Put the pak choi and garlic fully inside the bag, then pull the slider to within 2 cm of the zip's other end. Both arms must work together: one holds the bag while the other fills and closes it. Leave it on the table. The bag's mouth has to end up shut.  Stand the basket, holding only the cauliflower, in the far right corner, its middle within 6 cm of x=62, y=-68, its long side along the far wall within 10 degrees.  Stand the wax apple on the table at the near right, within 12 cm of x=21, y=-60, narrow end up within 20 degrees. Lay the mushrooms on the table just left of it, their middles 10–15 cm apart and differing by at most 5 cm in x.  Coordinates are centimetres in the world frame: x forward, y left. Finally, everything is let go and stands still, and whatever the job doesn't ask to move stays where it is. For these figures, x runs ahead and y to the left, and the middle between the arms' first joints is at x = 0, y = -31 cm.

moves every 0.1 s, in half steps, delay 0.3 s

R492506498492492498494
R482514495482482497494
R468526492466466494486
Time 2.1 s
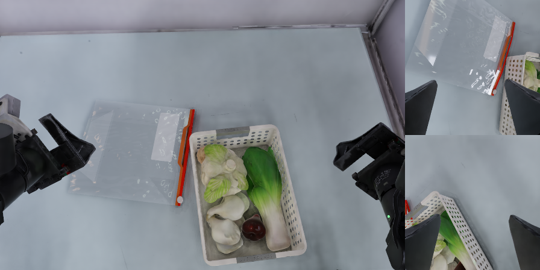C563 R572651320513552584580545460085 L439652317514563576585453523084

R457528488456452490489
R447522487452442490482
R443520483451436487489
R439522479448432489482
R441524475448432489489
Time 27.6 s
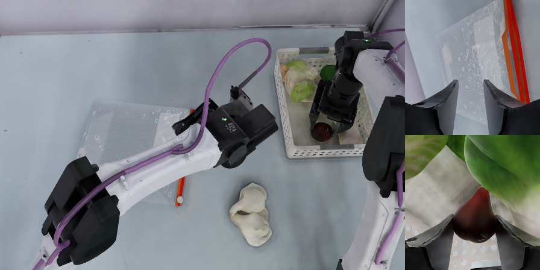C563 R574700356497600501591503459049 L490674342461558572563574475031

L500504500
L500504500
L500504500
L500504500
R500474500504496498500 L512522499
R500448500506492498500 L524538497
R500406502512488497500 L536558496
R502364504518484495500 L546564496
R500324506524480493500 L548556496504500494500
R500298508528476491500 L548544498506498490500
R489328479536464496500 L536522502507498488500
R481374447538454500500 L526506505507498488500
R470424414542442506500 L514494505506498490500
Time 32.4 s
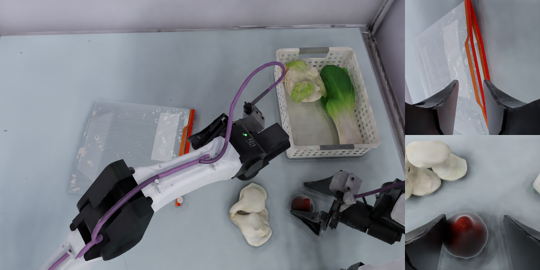C563 R553698310415526545548503588071 L499687342462558572563573475031

hold
hold
R496482494 L490512499
R493464490 L478524501
R495430490 L472532503
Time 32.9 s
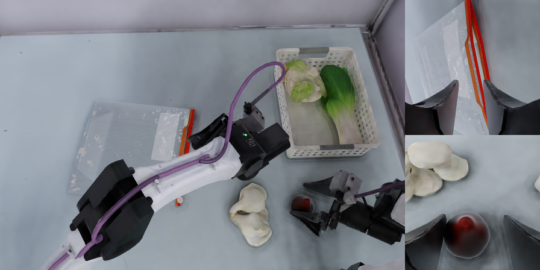C563 R553698310415525545548504588071 L499687342462558572563573475031

R494408492 L466528504
R504396506490508501500 L473506511504500492500
R515388525486514497500 L477494513506500490500
R531404554473534489500 L475484517507498488500
R546424578459550480500 L473486519505498488500
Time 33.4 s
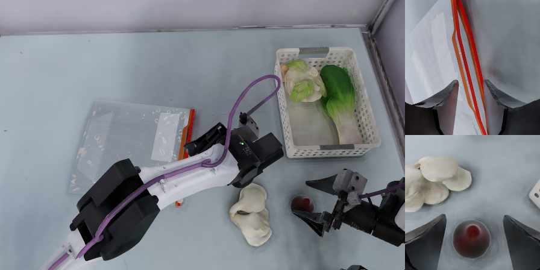C563 R552686309415526547548500588071 L495696340460558571559576471031

R561442599451564476500 L467486518505496490500
R580444624451578470500 L463484516503498490500
R595448639458586464500 L471484513502498492500
R601460639464590462500 L479484511500498492500
R611490640472594461495 L488484509500498492470
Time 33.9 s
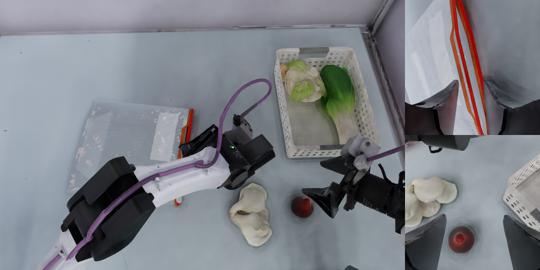C563 R557671319430545556565507576071 L492697341461557572560575473030

R619510638480596459495 L490484507500498492470
R623518638490594457492 L490484505500498492481
R625516642498590456495 L490486505500498492500
R608502630508576460494 L490486503500498492500
R588486613516560467500 L494490504498498494500
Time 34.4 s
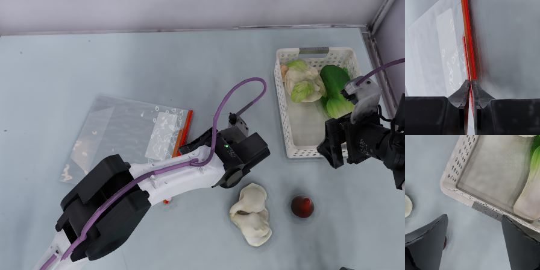C563 R572676340475575561594505533064 L490696342461557573560575474002

R562468585521542475500
R543456570525528481500 L502504498
R529454560525516487500 L504506496
R519458555523510489500 L502504498
R515460553522508491500 L502502498
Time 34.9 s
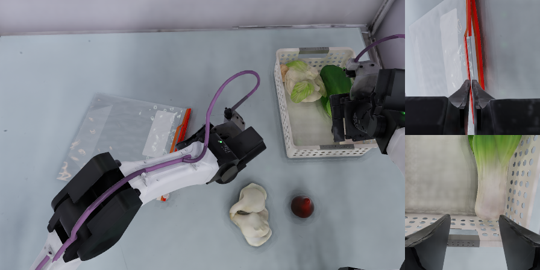C563 R583681349501581559599493508060 L489694342462558572563573475002

R515460553522508491500
R514464549520506493500
R508474536516504495500
R505486522510502497500
R501494510
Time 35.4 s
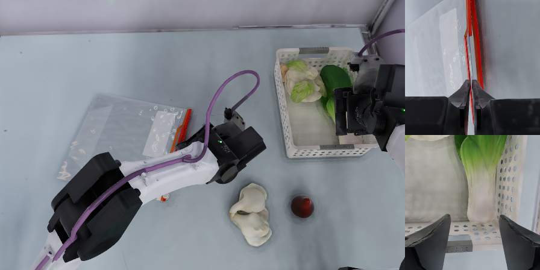C563 R585678354506577564599489504060 L489694342462558572563573474002

hold
hold
R498504496
R498504496
R498504496
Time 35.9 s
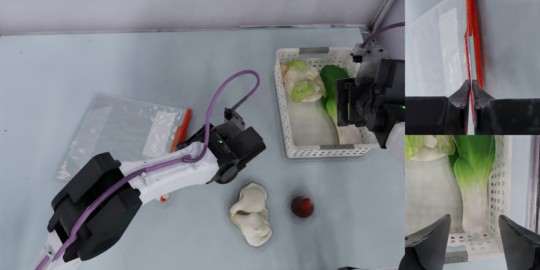C563 R586676357508573567599487502060 L489694342462558572563573474002

R498504496 L502504500
R498504496 L500504500
R498504496 L500504500
R498504496 L500504502
R498504496 L500504500
R504522502498504496500 L500504500
R510542508499508490500 L500504500
R513566517501510484500 L500504500
R519586519501514480500 L500504500
R519582517503514484500 L500504500
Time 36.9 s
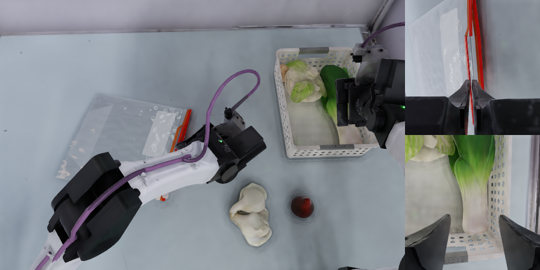C563 R586677358509573567599486502060 L489694342462558572563573474002

R519564521505512488500
R515546521508510494500
R511540521510508497500
R497538512508512504500
R488534507505516510500
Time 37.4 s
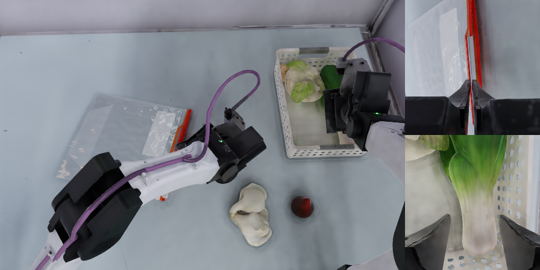C563 R588692361517574565598479498060 L489694342462558572563573474002

R480530505505520516500
R480530503505522520500
R480534501503522522500
R482536499503520524500
R488526497503514518500
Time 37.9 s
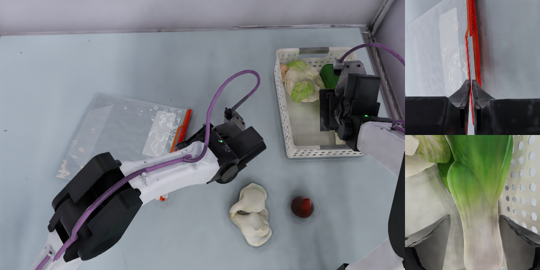C563 R585697364518573566598485489060 L489694342462558572563573474002

R492514498503510512500
R494508498502506508500
R496510496
R496510494500500504492
R496510494500500502492
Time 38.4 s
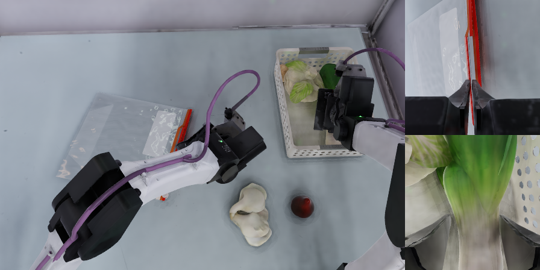C563 R584700365517573566598493482060 L489694342462558572563573474002

R496508494500500502484
R498508494498500502484
R498508494498500502484
R498506494498500500484
R498506494498500500484
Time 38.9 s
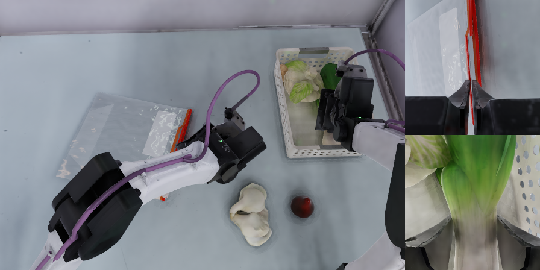C563 R584700365517573566598494481044 L489694342462558572563573474002

R500506494498500500484
R498506494498500500492
R500504496498500500492
R500504496496500500492
R500504496
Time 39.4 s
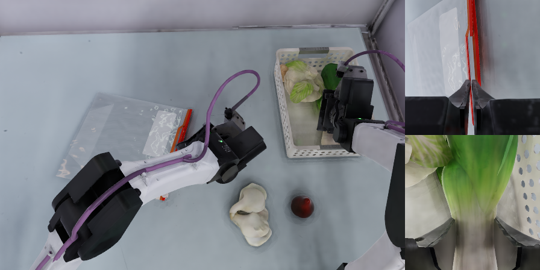C563 R583700365517572567598494481041 L489694342462558572563573474002

R500504496
R500504496
R498504496
R498504496
R498504496
R498502496
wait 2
R498480498 L500480500
R498458496 L500460500
R498424496 L494442500501502490499
R498392496 L488424501499504480499
R498362502508500500490 L486416501500506468499
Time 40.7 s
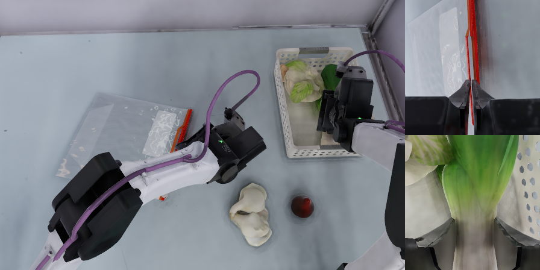C563 R583700364517574565598494481041 L489694342462558572563573474002

R499342512516500499490 L486412505498506458499
R499334518518500499490 L487418511500506452499
R499338516518500499490 L491432512499508450499
R499360514516500499490 L494442508496512452499
R500382508514500499490 L498440508497512450499
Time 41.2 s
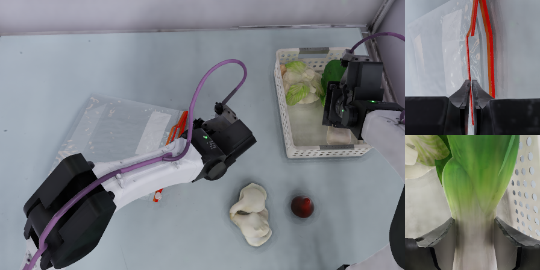C563 R582685361516578560598494482041 L484686341469564570571564473002

R482414493514488507490 L502436508499514448499
R467434480513478513490 L502434508501514448499
R442442461515460525490 L502434508501514448499
R425448448516446531490 L504434508503514448499
R409460433512436537490 L506436508503514450499
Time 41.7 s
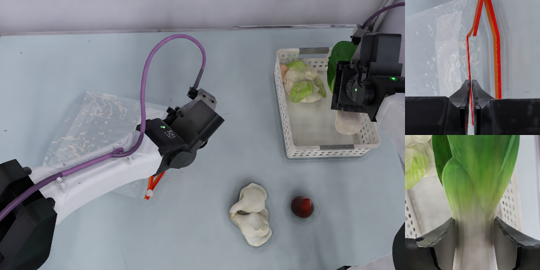C563 R580672360512580559599496485041 L478680341487572568584544469002

R405468431510430539490 L508438506502514454499
R401470433506428540490 L514446507504514464499
R395472431504426540490 L520454507505512474499
R389472430494428538490 L522464507507512482499
R383472430486428535490 L520468505507510486499
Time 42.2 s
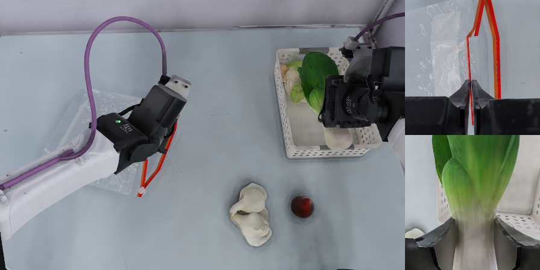C563 R564667346475579556597519516041 L473674341505575566592523467002

R381468434476432531490 L518466507509508488499
R381462446471434529490 L516466509509508488499
R386462450465440524490 L512466509508506490499
R391466446461442522490 L508472506508504492499
R395468443457444520490 L504484506504502496499
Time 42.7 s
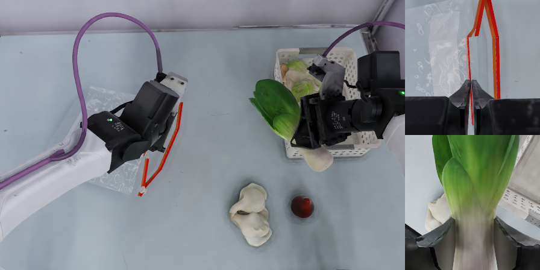C563 R542666330442579520577545546041 L475672341511575565592518464002

R395468441455446520490 L502496504
R415468448461456520490 L500504502
R430468452467464518490 L498506502
R460466468483480517490 L498506500
R477466483495488516490 L498506500
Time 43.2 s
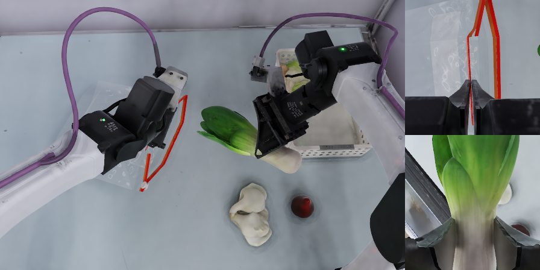C563 R523664320438575475558564551041 L476668342514572568591516463002

R490470495503496516490 L500506500
R490472503507498514490 L500504500
R490474507509498514490 L500504500
R490476507509498514490 L500504500
R492478508509498512490 L500504500
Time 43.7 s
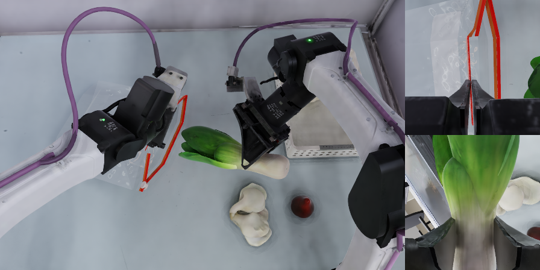C563 R521662316439571465554570548041 L476668342514572568591516463002

R494484506508500508490 L500504500
R498488504506500506490 L500504500
R500490504
R502492504
R502494502
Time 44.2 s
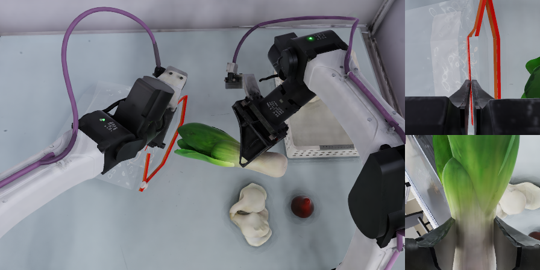C563 R519661317436568465549571550040 L476669342514572567591516463002

R502496502
hold
hold
R500504502
R500504502
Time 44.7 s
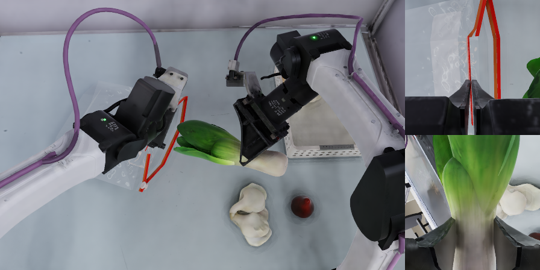C563 R519659317435568467548571551040 L476669342514573567591517463002

R500504502
R500504502
R500504502
R502504502
R502504502
R484504507498500496490
R467504514
R449506521496500494490
R439514523494500492490
R447536517491500490490
R461550514493502490490
R477562511494504492490
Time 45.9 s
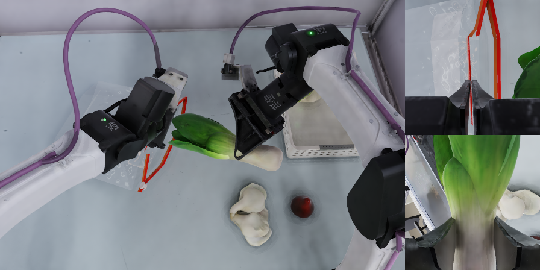C563 R513658320435569468548570553040 L476669342514573567591517463002

R486570509496504494490
R490582503494502496490
R488584501496500498490
R484584503498500502490
R480584503500498504490
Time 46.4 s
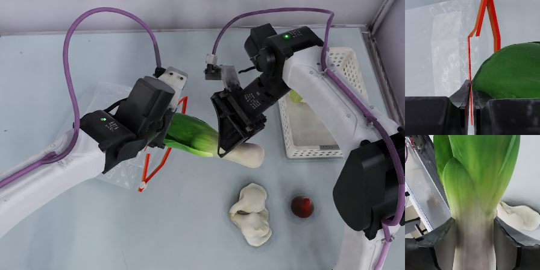C563 R509664322435569469549570552040 L476669342514573567591517463002

R478578501498498506490
R476572501498498508490
R478556497496498508490
R482540495496500506490
R484530495496500504490 L506500500
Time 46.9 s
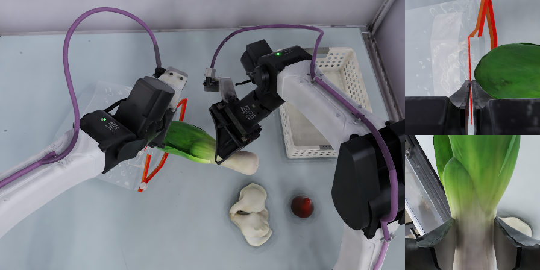C563 R508675323433568470548570553040 L475669342513573567592518464002

R484524493496498504490 L508500500
R486524493 L508500498
R486522491496498504490 L508500498
R488522491494498502490 L508500498
R490516492 L508498500
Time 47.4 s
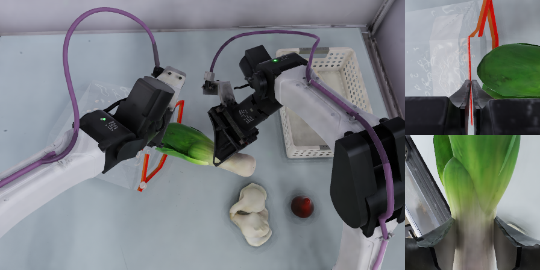C563 R507677324432568471547570553040 L474669342511573568592519465002

R492508496 L512498501
R494500498 L512496501502502494499
R496494498 L512496501
R498494500 L510496501
R498494500 L512496501
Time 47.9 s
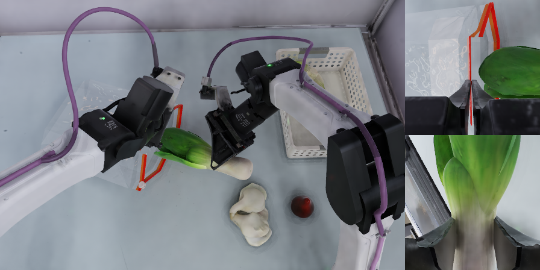C563 R506680323433567468547572552040 L474669342510573567592520465002

R498496500 L510496501
R498496500 L510496503
R500496500 L508498502
L506498500
L504498500
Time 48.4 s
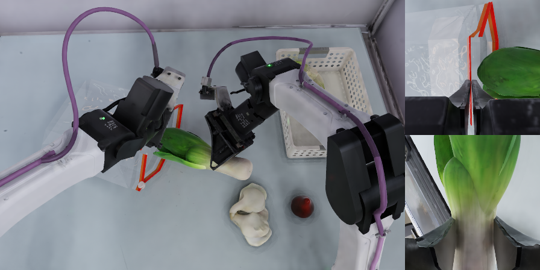C563 R506680323432566468547572551040 L474669342511573567591519464002

hold
hold
L500502496
L500504496
L498502496
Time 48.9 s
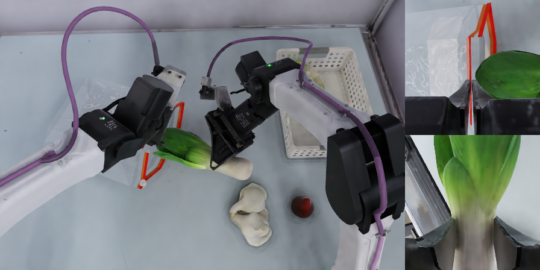C563 R506680323432566468547572551040 L475669343512572568592518464002

L498502496
L498502496
L498502496
L498502496
hold
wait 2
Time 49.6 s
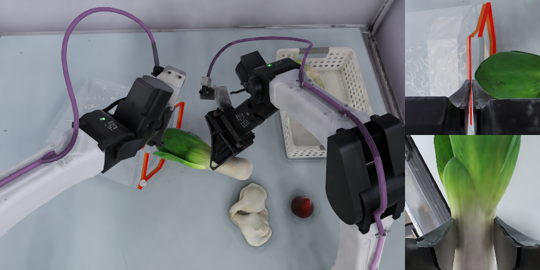C563 R505680323432566468546572551040 L475669343513572568592517465002

hold
R490510505506500506490
R477520511507500514490
R463532516509502520490
R453540520511502525490
R437534521509510526490 L496490500500500504499
R425528524505516528490 L492484502502500506499
R417520524499522528490 L488478503502500508499
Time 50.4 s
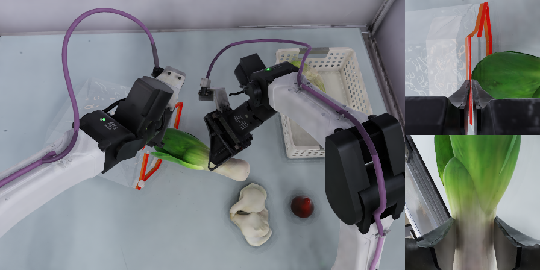C563 R503683323429563469543573553040 L475670342513572568592517465002

R423514524493530522490 L471472513505498514499
R431512527489534517490 L459468520507494518499
R430510529489538515490 L453466520507494522499
R434504533491538514490 L449466519507494524499
R438502537495540512490 L443468519507494526499
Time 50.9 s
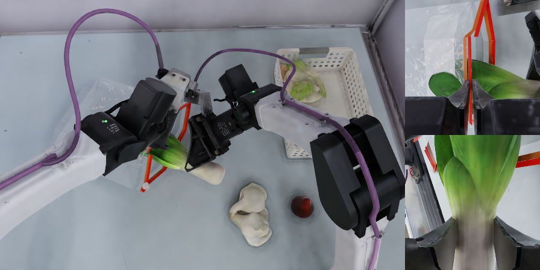C563 R488685324417550476533579551040 L479668341518572567591513461002

R446500541500542508490 L439468519507492528499
R452506548502546502490 L437468521506492530499
R457510552504550498490 L439472519506492530499
R459510556506554498490 L441478519507492528499
R463510556506554498490 L443484517505492526499
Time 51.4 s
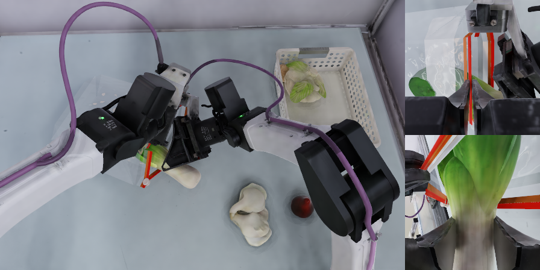C563 R476685324410541485532585542040 L478665342517571568591515461002

R465510556506552498490 L445484517505492524499
R479508553506544498490 L447484519505492522499
R491508550506536496490 L453482518505492520499
R500510544506528496490 L463486514503494516499
R506514538504524496490 L469492510503494514499
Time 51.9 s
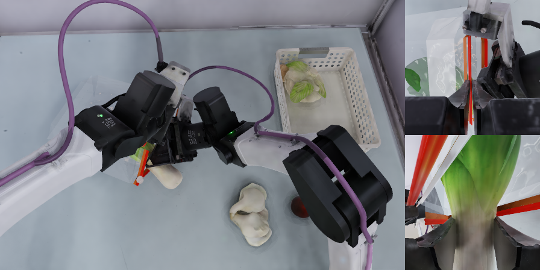C563 R467685328409541501539585535040 L476664342513571569590520462002

R508514536504522496490 L474500507501494510499
R508516534504522494490 L482504503500496506499
R510516531504520494490 L492504500
R511516525502516494490 L498504498
R509512518502512496490 L502504498
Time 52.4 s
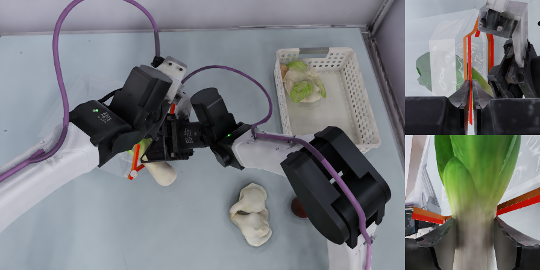C563 R466684330409540507540585534040 L472661344507571570589527464002

R503508512502506496490 L502504498
R502504506 L502504498
R502502502 L502504498
L502504498
L502502498
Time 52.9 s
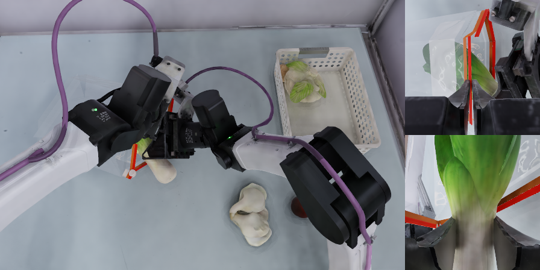C563 R467686333410542513544584533040 L471661344507571570589527464002

L502504498
L502504498
L502502498
R500502498498498500516
R500500498498498500516
R500500500498498500513
hold
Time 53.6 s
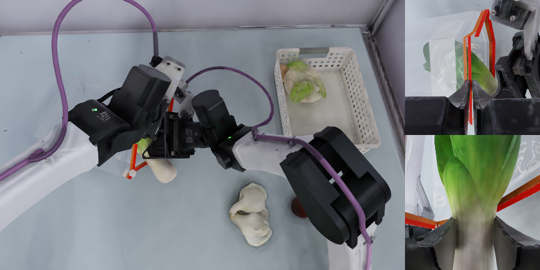C563 R467686333410542513544583533042 L471661344507571570589527464002

hold
hold
R496496502
R496496502
R496494502
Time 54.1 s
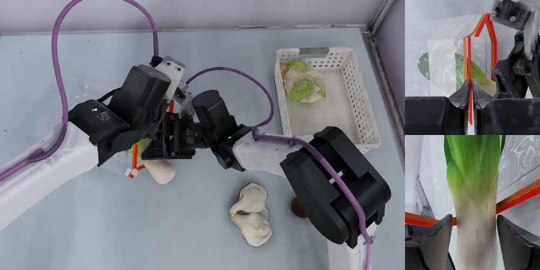C563 R467687333411543513545583532055 L472661344507571570589527464002

R518486501
R538474500
R560460499
R574446494
R585418476
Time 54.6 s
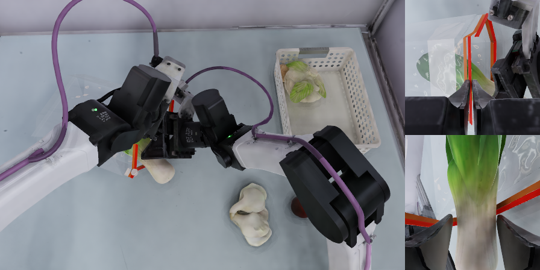C563 R468687333410543512544584532055 L472661344507571570589527464002

R592406461
R604404457500498496500 L490488503
R614412460498498492500 L480472507498500496499
R625448488497502478494 L469454512496500494499
R631484515496504466494 L461436516498500492499
